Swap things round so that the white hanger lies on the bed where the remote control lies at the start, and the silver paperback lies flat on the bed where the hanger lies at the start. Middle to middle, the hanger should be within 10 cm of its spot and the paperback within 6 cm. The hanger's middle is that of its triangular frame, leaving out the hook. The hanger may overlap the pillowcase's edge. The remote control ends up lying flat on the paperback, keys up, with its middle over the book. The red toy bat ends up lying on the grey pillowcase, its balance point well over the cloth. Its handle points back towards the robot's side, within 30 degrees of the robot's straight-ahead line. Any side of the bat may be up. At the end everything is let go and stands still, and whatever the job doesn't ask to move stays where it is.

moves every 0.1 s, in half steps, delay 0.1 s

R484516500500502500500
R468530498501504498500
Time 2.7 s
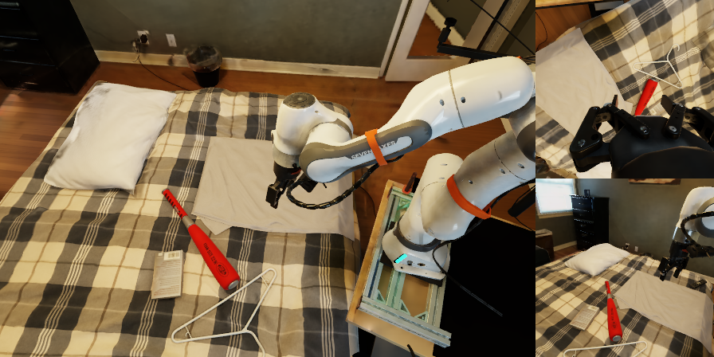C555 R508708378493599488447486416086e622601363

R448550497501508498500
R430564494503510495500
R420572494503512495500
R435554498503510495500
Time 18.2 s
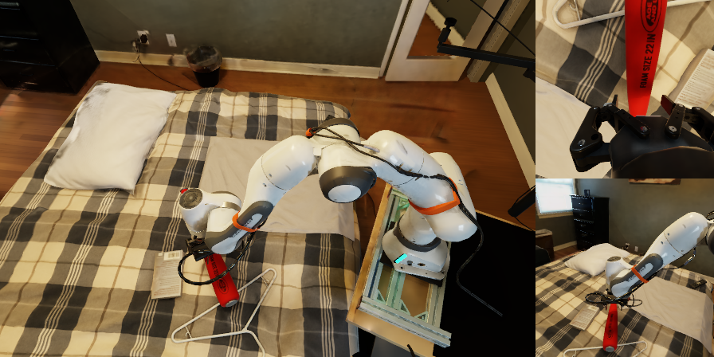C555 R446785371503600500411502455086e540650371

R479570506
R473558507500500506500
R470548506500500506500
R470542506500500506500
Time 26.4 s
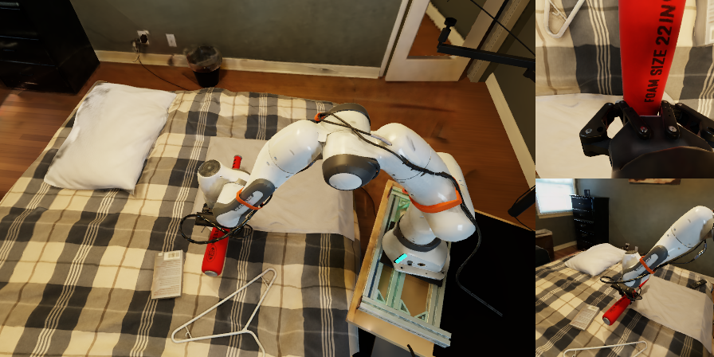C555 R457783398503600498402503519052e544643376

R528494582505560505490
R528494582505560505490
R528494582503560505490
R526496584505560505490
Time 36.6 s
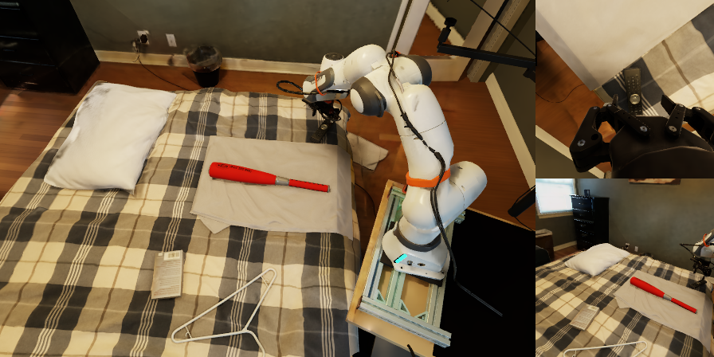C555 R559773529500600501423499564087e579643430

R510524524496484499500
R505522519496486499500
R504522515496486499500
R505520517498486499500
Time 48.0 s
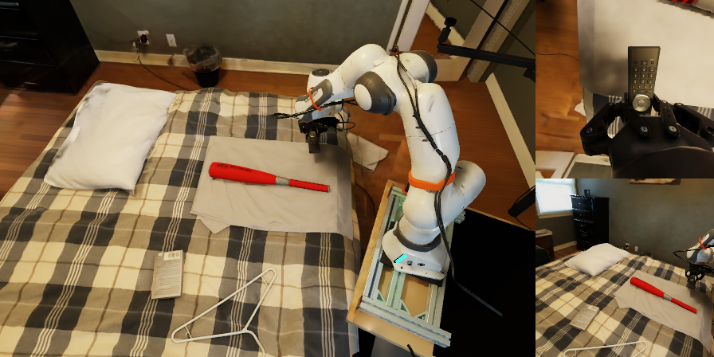C555 R545776502503600497400503492049e578633422

R463474446506462507490
R460476440506458507490
R456476435506454507490
R464478449505462505490
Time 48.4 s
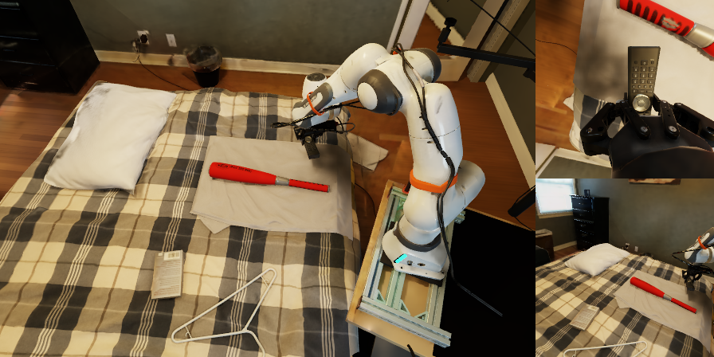C555 R540774492503600497404502472049e578629418

R459478445505460505490
R455480439505456505490
R463482452506462507490
R457484445504460507490
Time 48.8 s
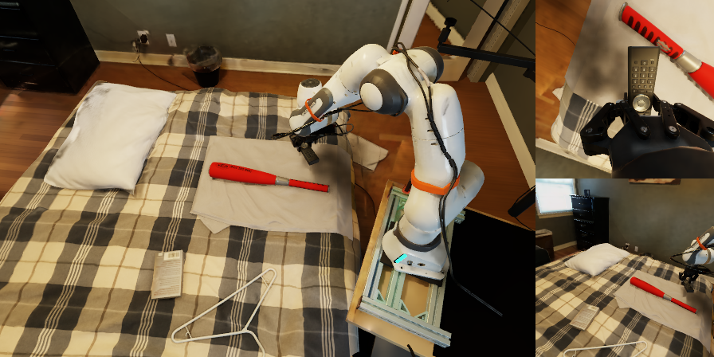C555 R534773482503600498411502455049e578626414

R454484442504456507490
R462484456504464507490
R458484449506460507490
R452484444506456507490
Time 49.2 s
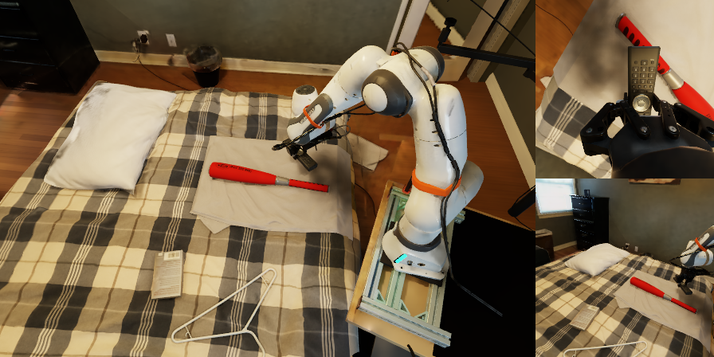C555 R530773473503600497421501439049e577624411

R460484457506462507490
R453484448504460507490
R450484445504456507490
R458484457504464507490
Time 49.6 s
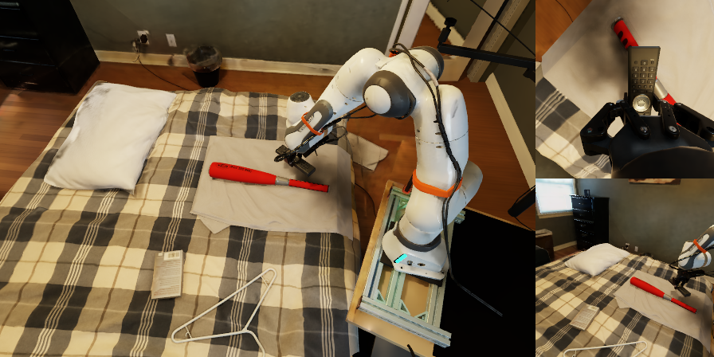C555 R525773465504600498432501426049e577623409

R454484450504460507490
R450484445504456507490
R458484457504464507490
R452484451504460507490
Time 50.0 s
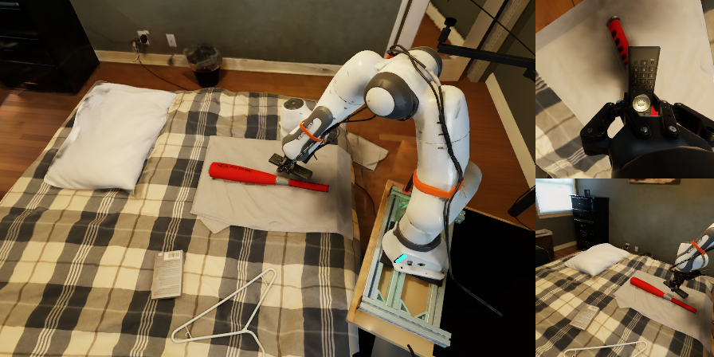C555 R519773454504600498450500414049e576621406

R448484445504456509490
R456484458504464509490
R449486449504464509490
R448488443504460507490
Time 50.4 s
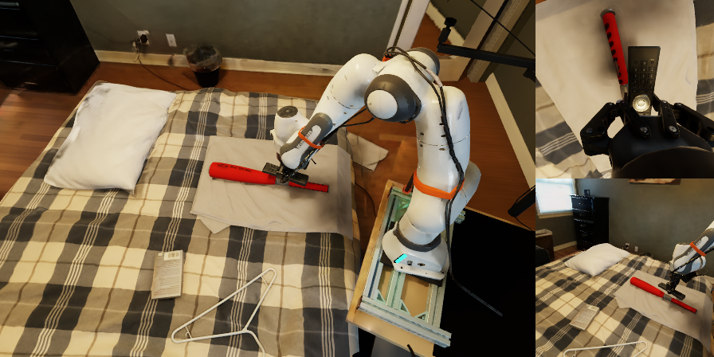C555 R515773446504600498464500407049e574621404

R447488448504462507490
R443494441502466508490
R440500437503468510490
R437506432503470510490
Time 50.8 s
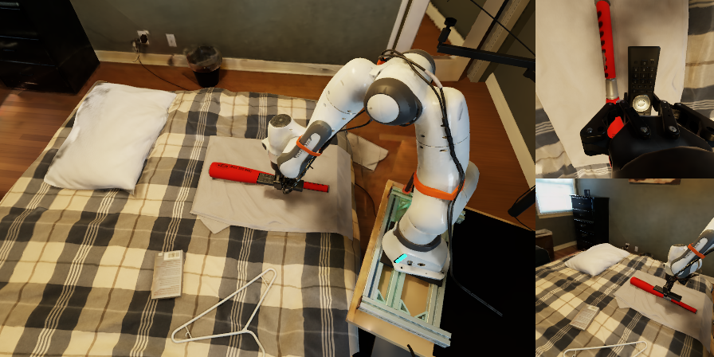C555 R509774435504600498482499402049e572621401

R446506450503476510490
R446520450502484508490
R442534451502490508490
R438546444502494508490
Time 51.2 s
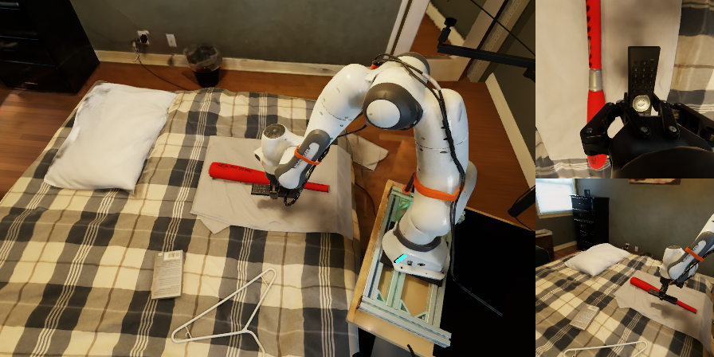C555 R505775426504600499492499400049e570621398

R442542459502498508490
R442556470502500508490
R446564485504502507490
R450570492504504507490
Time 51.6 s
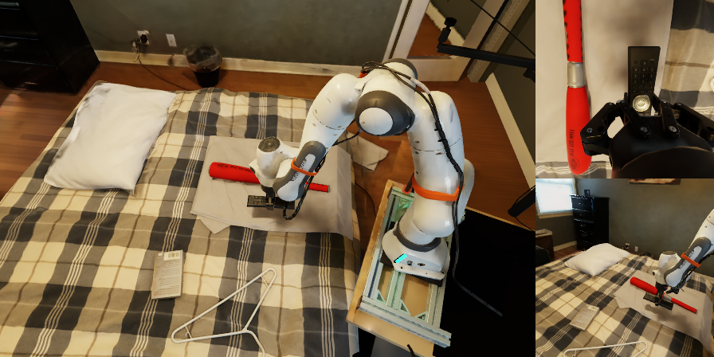C555 R501782417504600499495499400049e564626397

R451568496504504507490
R455552501502502508490
R458544507502502508490
R462536514503502510490
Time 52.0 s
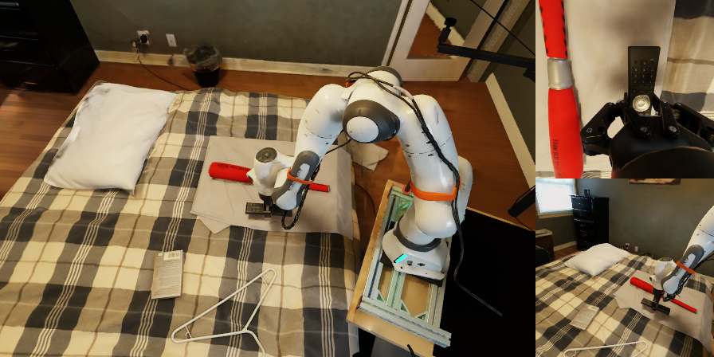C555 R499790414505600498495499400049e558631397

R465534515504504509490
R467532515504504507490
R468530513504502507490
R466524511502502508490
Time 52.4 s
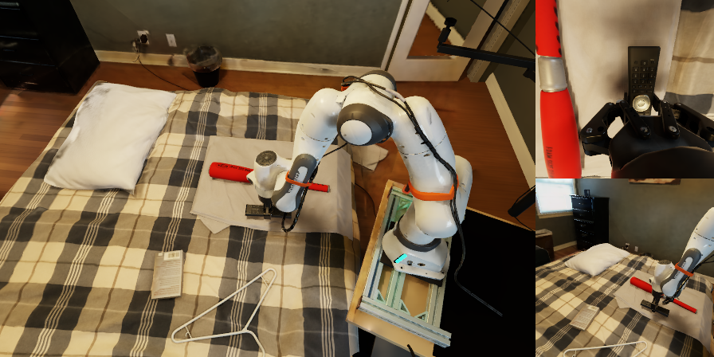C555 R499794414504600499495499400049e557634398

R466522511502502508490
R468524513502502508490
R468522513504502507490
R470520512504502507490
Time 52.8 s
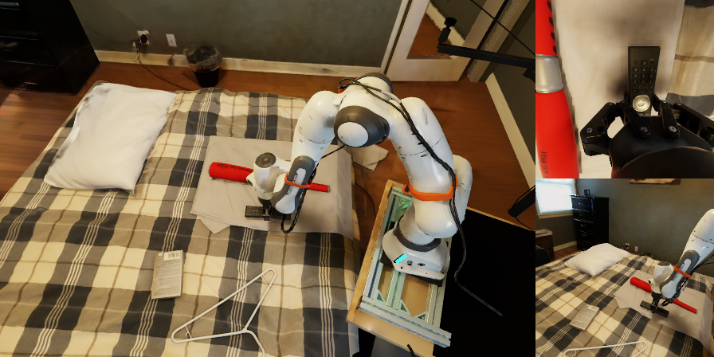C555 R498796414504600499495499400049e555636398

R470516512504502507490
R470514512502504508490
R470512512502504508490
R470512512502504508490
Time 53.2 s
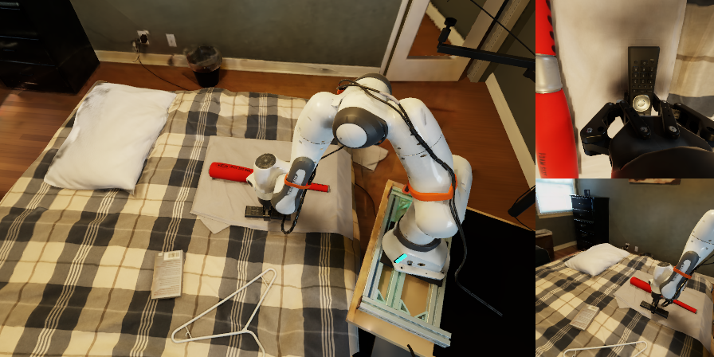C555 R498797415504600499495499400049e555636398

R473512509502502508490
R481514507
R488512503
R492512502
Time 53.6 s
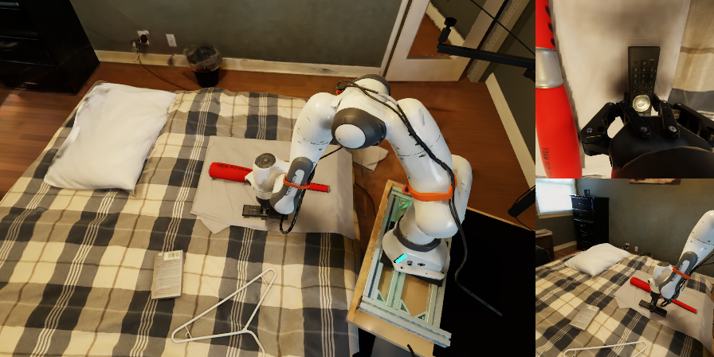C555 R496797416501600500494500400049e554637399

R494510502
R494510502
R494508502
R499504498500500500537
R503502497500500500537
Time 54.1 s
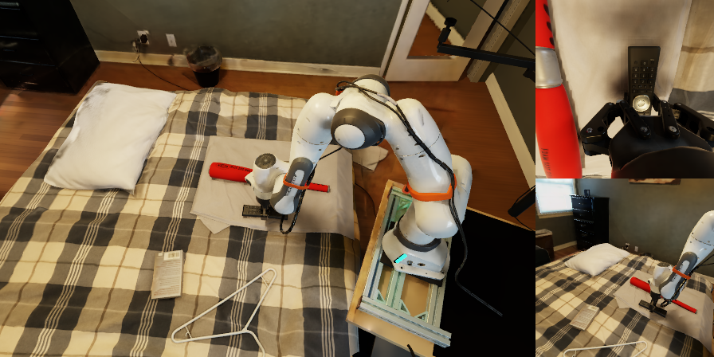C555 R495797416501600500494500400049e554637399

R503502497500500500537
R503500497500500500529
R504476499500500500520
R502452499500500500510
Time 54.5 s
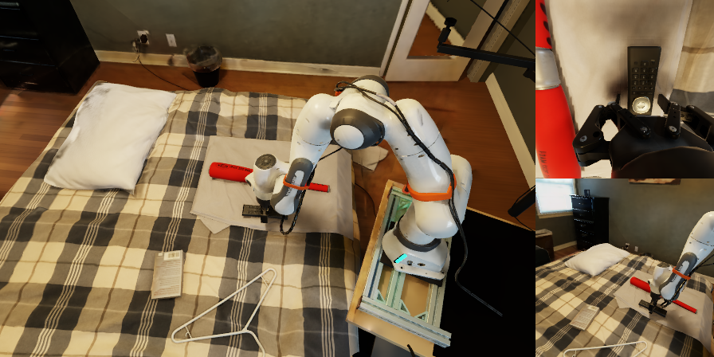C555 R496798415501600500494500400086e554637398

R503410487502502501500
R506372474502506501500
R513378441504512501500
R524396411504516501500
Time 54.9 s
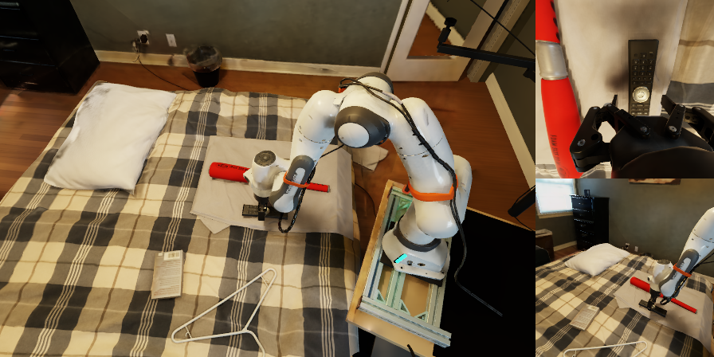C555 R492791416498600501492501400087e556634396

R532424392506520500500
R535452388506522500500
R532468392507524502500
R527476398508524506500
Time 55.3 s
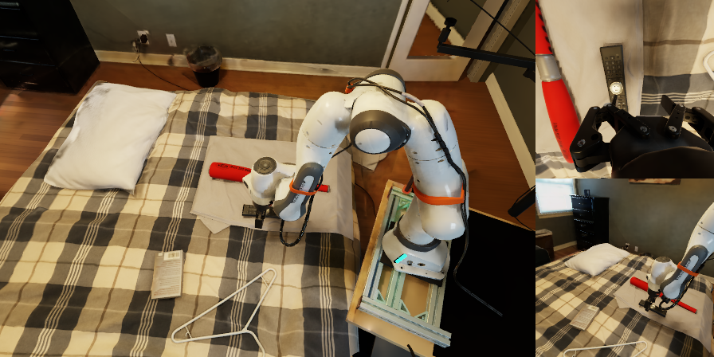C555 R492782401496600505483504402087e559626385

R525480429505518505500
R523480432505518505500
R521478430506518507500
R520478420508522508500
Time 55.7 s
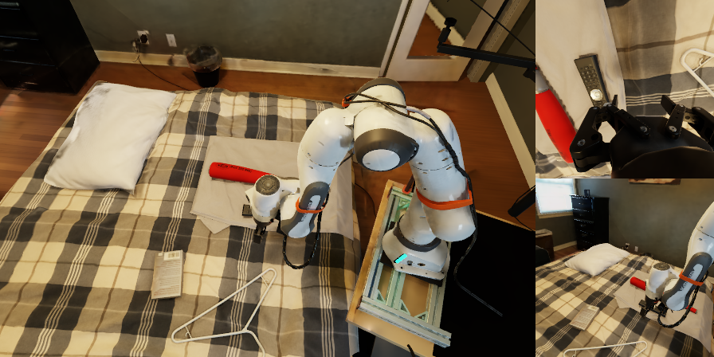C555 R492782387494599509472507404087e558625372

R522478432505516505500
R522478426505516505500
R519480425504518507500
R518480419506522509500
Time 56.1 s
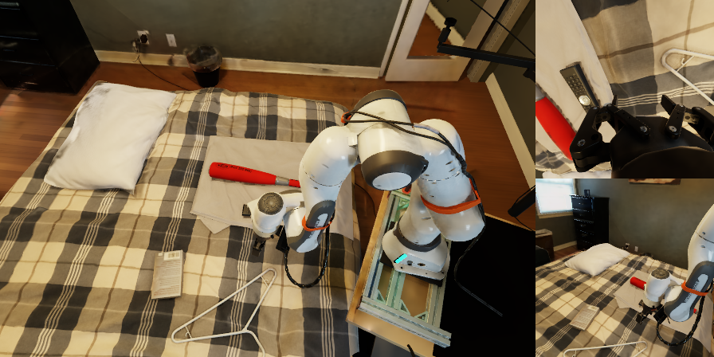C555 R492782375491599513464509407087e558624361

R520484435503516505500
R519488429503518505500
R519492429504520507500
R517494423504524509500
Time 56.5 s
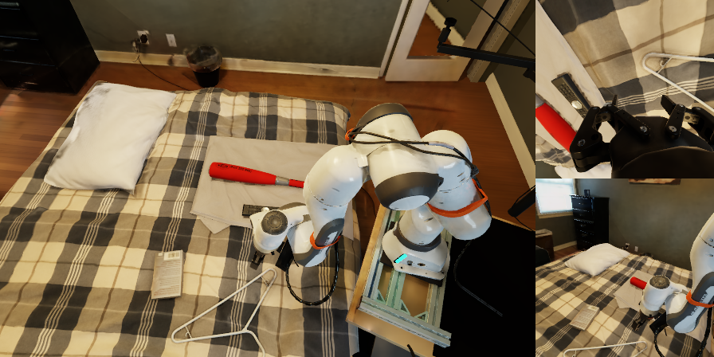C555 R492780364488598517456510411087e561624349

R517498440503518505500
R518500433503520505500
R514502434503522505500
R511500425504524507500
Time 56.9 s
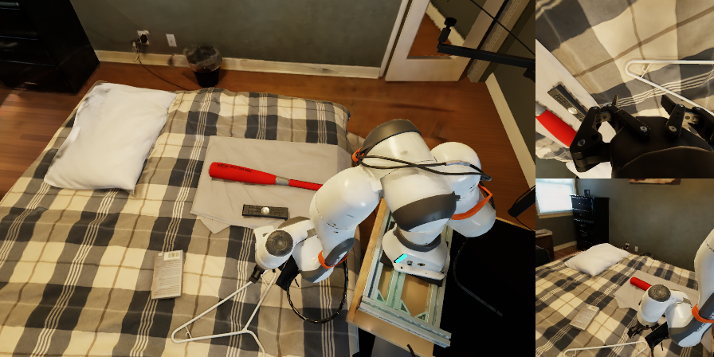C555 R493780352485597520448510415087e565625339

R510502442503518505500
R510504435505520505500
R510504435505522505500
R507504426507524504500
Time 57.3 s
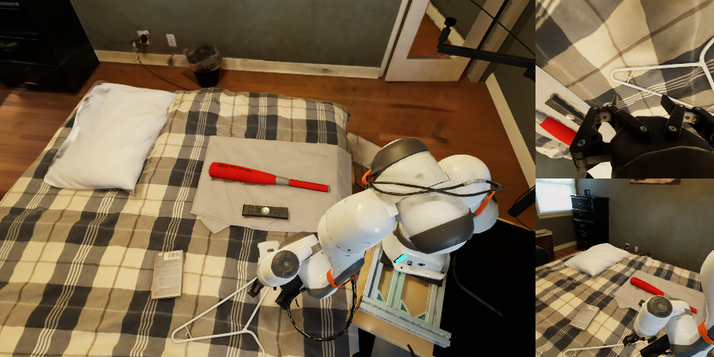C555 R493780340481595523441507420087e569627329

R510504444507520502500
R509504440507520502500
R508506438505522505500
R508504428505524505500
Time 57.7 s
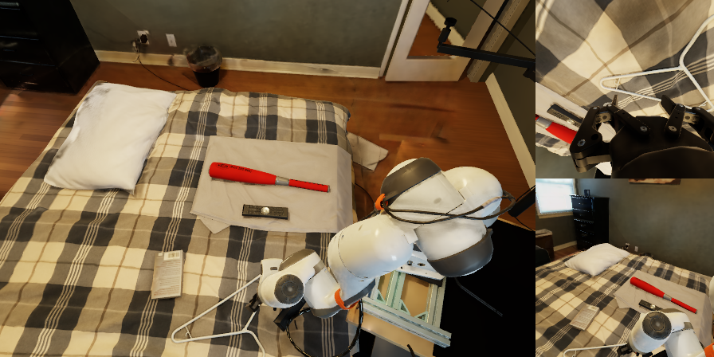C555 R493780330478594526435506424087e574630321

R508504444505520503500
R509512440505520503500
R509518440505520503500
R508522430505522505500
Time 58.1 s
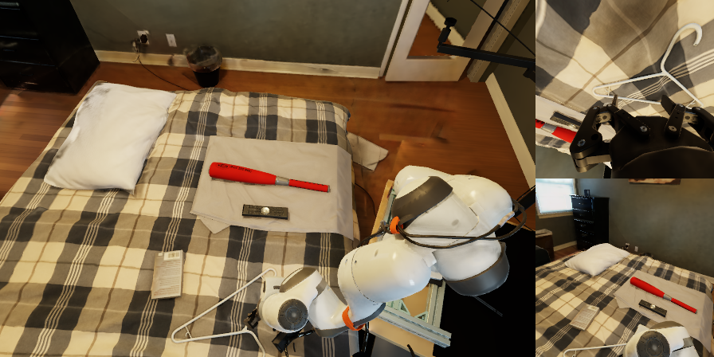C555 R492780318476593528429503430087e579633314

R509520448507518502500
R509526448506516500500
R509530454506516500500
R507532457504516499500
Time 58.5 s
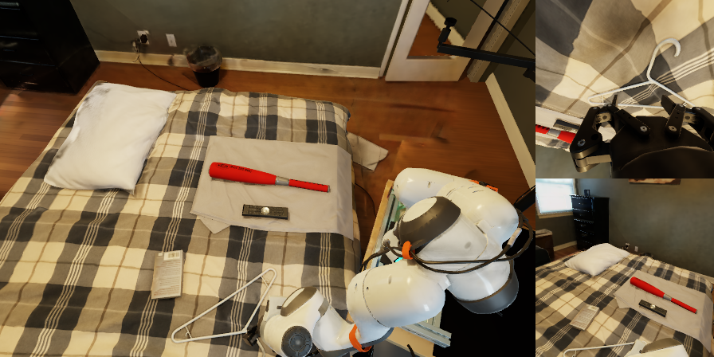C555 R492783306473591532424501435087e583639307

R508532461504514499500
R510530468503512497500
R512524482503510495500
R513520488502510493500
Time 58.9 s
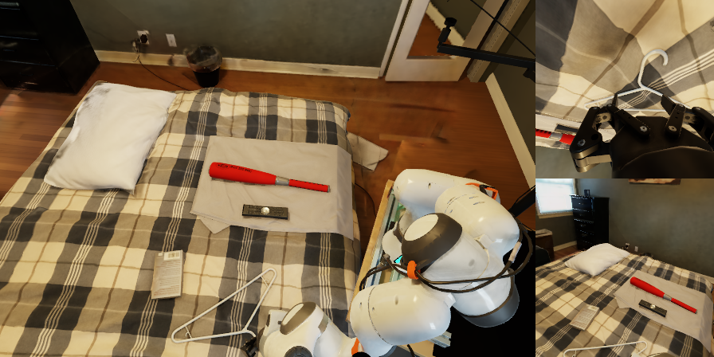C555 R491786300472590534422499437087e585644303

R516518490500510494500
R518518489500510494500
R520518489500508494500
R522520488500508492500
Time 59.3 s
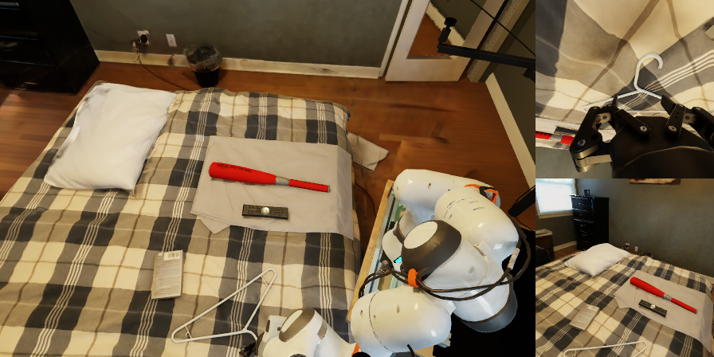C555 R490788297471589534421498439087e585647301

R522520490502508491500
R523518492502510491500
R522516496500508492500
R523514500500508492500
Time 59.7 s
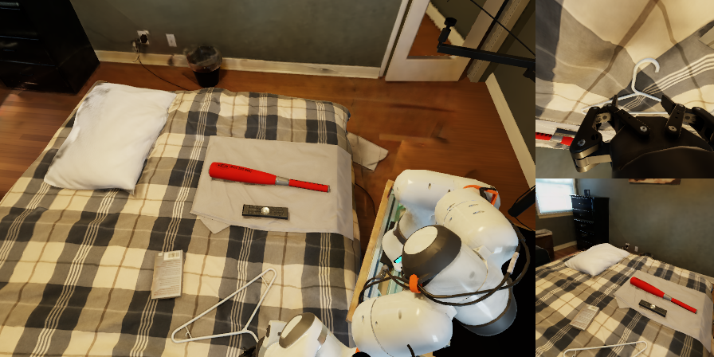C555 R490789295470589535421497439087e586648300

R524512504499508490500
R524510506499508490500
R525510508499506490500
R525510508499506490500
